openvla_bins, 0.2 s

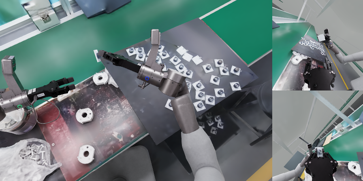R -114 -127 594, -92 -38 -2, 8 -25 97, 19. L -236 -25 627, 92 -32 24, 37 43 -83, 59. Camera 785, 1 -38 -93

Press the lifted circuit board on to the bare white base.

120 129 123 122 121 134 0 127 116 118 121 146 106 212
